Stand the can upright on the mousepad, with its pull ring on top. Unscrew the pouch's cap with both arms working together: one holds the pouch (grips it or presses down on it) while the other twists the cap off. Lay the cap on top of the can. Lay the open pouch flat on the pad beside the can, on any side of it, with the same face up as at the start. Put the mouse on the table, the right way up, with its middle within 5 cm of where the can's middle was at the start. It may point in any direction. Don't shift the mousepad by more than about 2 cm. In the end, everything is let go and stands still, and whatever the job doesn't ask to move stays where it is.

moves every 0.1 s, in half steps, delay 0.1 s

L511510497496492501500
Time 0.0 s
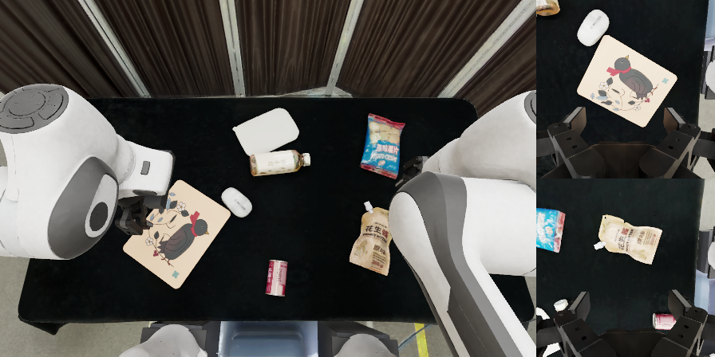C569 R570640282499600502494502400085e562556163 L443642286497600498494498400085e438556169

L525520492491484502500
L556546483483468504500
L577560480478452507500
L590572478474446512500
L592570478474444514500
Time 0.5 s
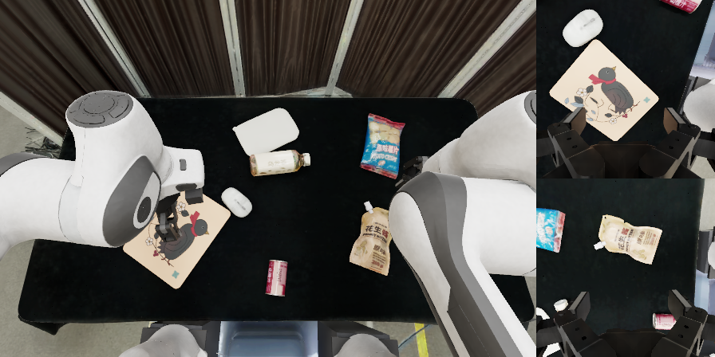C569 R570640282499600502494502400085e562556163 L456653281496599484523485404085e441552178

L593570476473444518500
L591570476472446520500
L593572476474448522500
L593572476473448524500
L592572478474448529500
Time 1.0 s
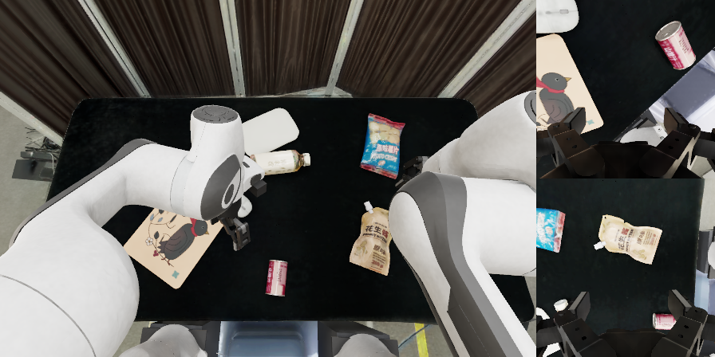C569 R570640282499600502494502400085e562556163 L480672273494590457571474435085e448549207

L594572479475450533500
L590570480475454535500
L588566479477458533500
L569552487482468529500
L554540489485476525500
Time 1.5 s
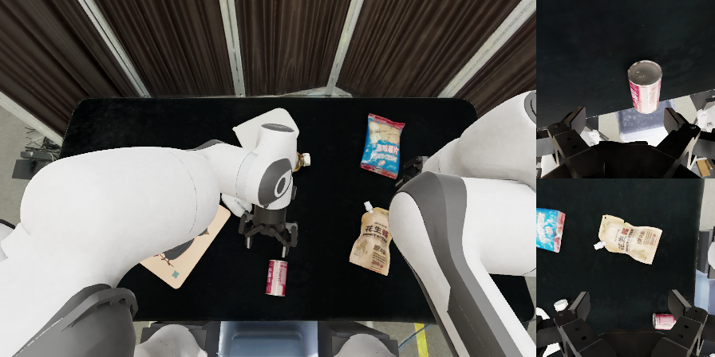C569 R570640282499600502494502400085e562556163 L503691266493575435597489477085e453557240

L533522494489484518500
L521514497494492509500
L506504500
hold
hold
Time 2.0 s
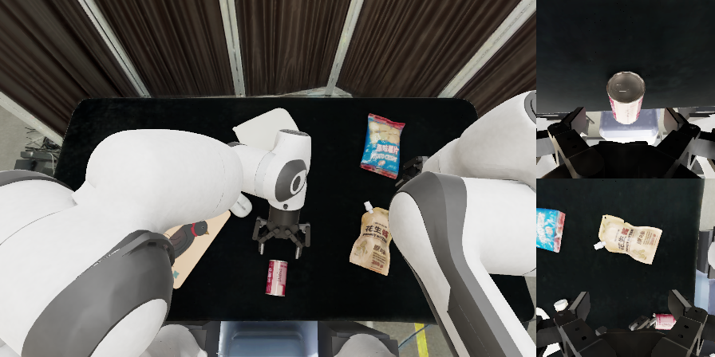C569 R570640282499600502494502400085e562556163 L510696265492570429599499488085e457564250

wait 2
L501510490
L499520481
L497538464500500500492
L495548453500498500492
L497546456500498500491
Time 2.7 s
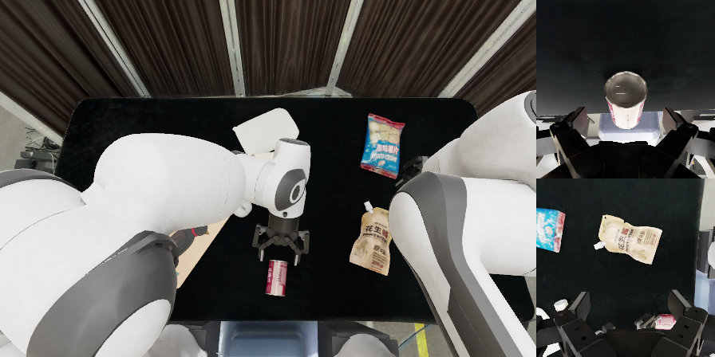C569 R570640282499600502494502400085e562556163 L509701259492570429599500488080e458565251

L497540462
L499524479
L500516485
L501506494500500498460
L501504496500502500460
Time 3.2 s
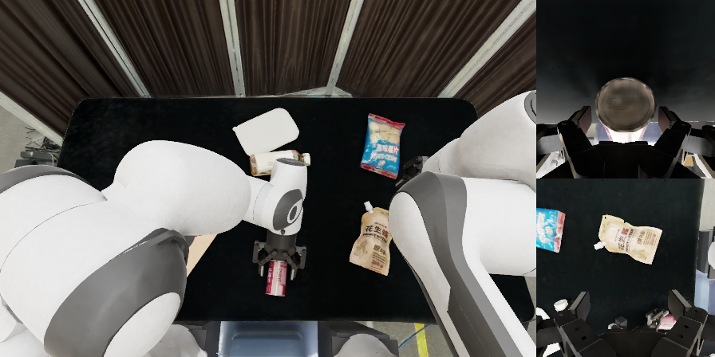C569 R570640282499600502494502400085e562556163 L508708252492570429599500489072e459566252

L500502498500500500460
L500502500500500500460
L500502500500500500460
L500502500500500500460
L500502500500500500460
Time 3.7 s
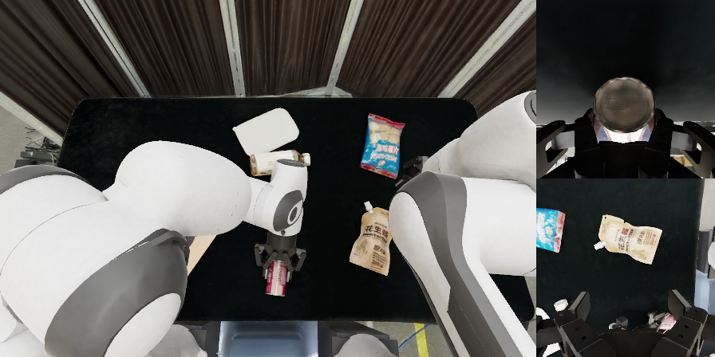C569 R570640282499600502494502400085e562556163 L508708252492570429599500489049e459566252

R486508505500490500500 L500484500500500500460
R473516508499480498500 L500466500
R446534517497464497500 L478430505502508486490
R432546522497450497500 L454408509502516469490
R419554527497442497500 L412430515504522452490
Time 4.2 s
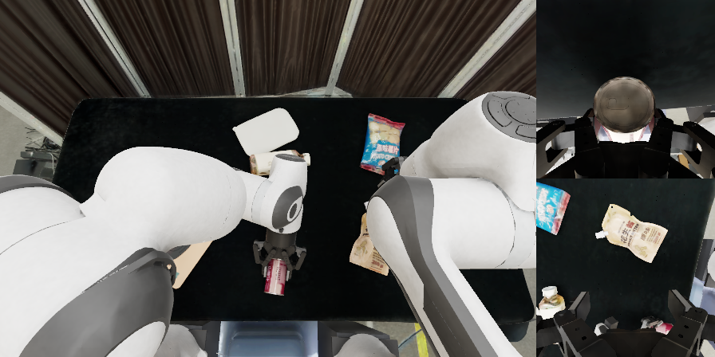C569 R562644284500600500515500401085e564554167 L506699253494571430598492483049e457562246

R415556528497438497500 L397468517507530442490
R450532518497466497500 L432498507504518462490
R449532520496466499500 L437498511507520463490
R436538525496444499500 L429492519513532448490
R440536518496464499500 L431490513509516463490
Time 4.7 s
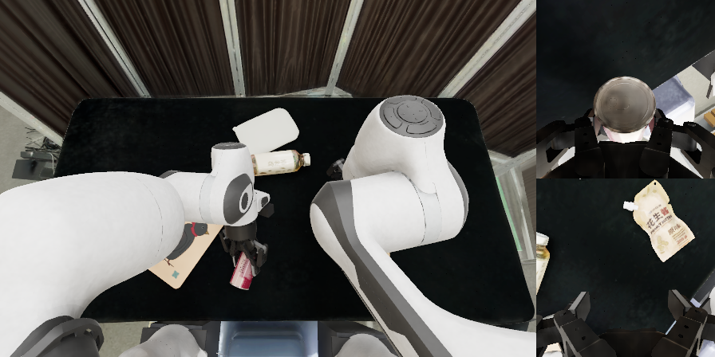C569 R544655289503600498559496419085e566550181 L486693258509575434579454459049e448553231

R443540521494464499500 L421494511511520464490
R440536526494444499500 L425494518519538449490
R402558529492434500500 L391490524524536440490
R401566533490434499500 L375490522524534438490
R414554536491436502500 L389492521529538441490
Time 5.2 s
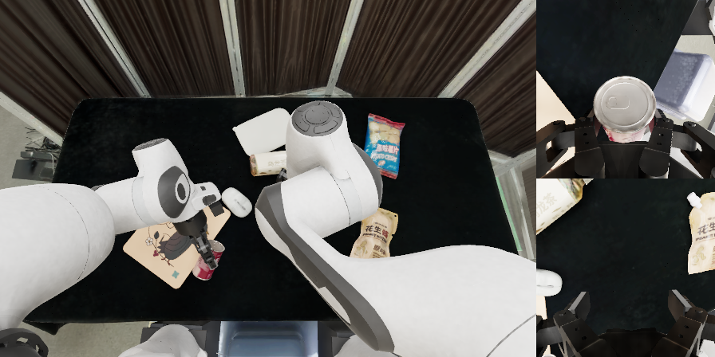C569 R523669294506600493591492459085e561548202 L461691263527577442538436433049e441550224

R415550534492438500500 L397492525533540444490
R408556528489436501500 L390490526537538445490
R408558530489436501500 L386490525537536445490
R413554534489438503500 L390492526540538448490
R414552532489438501500 L394494527543536453490
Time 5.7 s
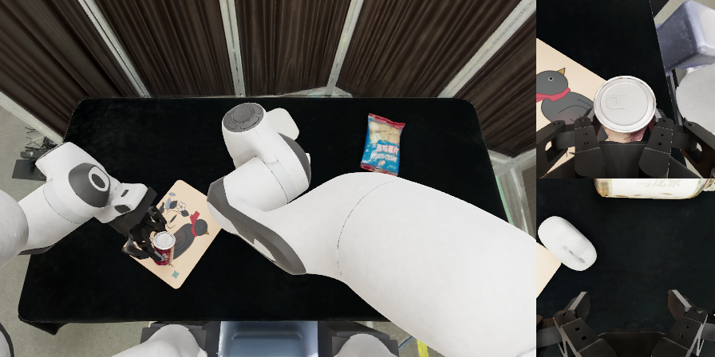C569 R499683301510599489598493520085e549554226 L432690269547575454480459411049e431551226

R419550527487442501500 L402502527542534457490
R423546528489448503500 L406510521541530459490
R440536524491458504500 L446532517525518475490
R452530519493466502500 L481544510509506490490
R466520510494476500500 L509534504
